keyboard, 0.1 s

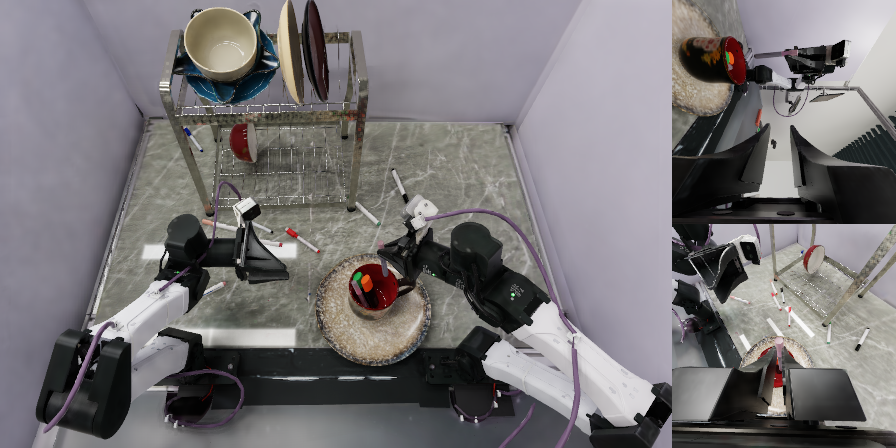R 105 699 358, -79 28 55, 58 1 82, 10. L -92 724 326, 100 0 2, 0 -100 0, 33. Camera 956, 2 86 51, 100 -2 0

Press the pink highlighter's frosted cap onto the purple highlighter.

R> f17 x10
